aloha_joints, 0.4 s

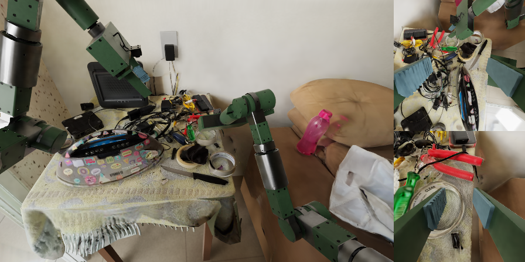R joints 146 -105 -105 -80 -2 96 9, 721 -65 45, 66 13 -74, 21 -98 1, 41. L joints -164 -88 118 -93 -69 119 6, 613 147 282, 12 -49 -86, -97 -24 0, 86. Torso joints 568. Base. Head 0 40. Camera 135 1 509, 77 0 -64, 1 -100 0
[-2.869, -1.528, 2.055, -1.617, -1.209, 2.080, 0.111, 1.00, 2.555, -1.825, -1.839, -1.404, -0.039, 1.683, 0.156, 0.47, 0.568, 0.000, 0.000, 0.000, 0.000, 0.696]

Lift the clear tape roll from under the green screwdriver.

[-2.869, -1.528, 2.055, -1.617, -1.209, 2.080, 0.111, 1.00, 2.530, -1.797, -1.879, -1.400, -0.017, 1.650, 0.186, 0.00, 0.568, 0.000, 0.000, 0.000, 0.000, 0.695]
